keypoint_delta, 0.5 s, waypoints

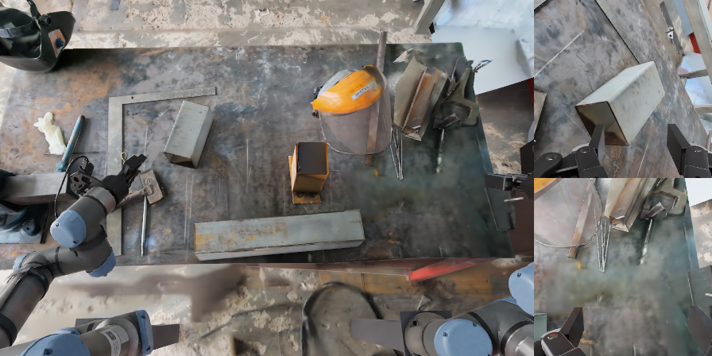R 553 803 297, 0 88 48, 100 0 -1, 88. L -376 1010 413, 26 57 78, 50 -77 40, 56. Camera 1226, 0 94 34, 100 0 0

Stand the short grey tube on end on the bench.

L575618536461450524524465530
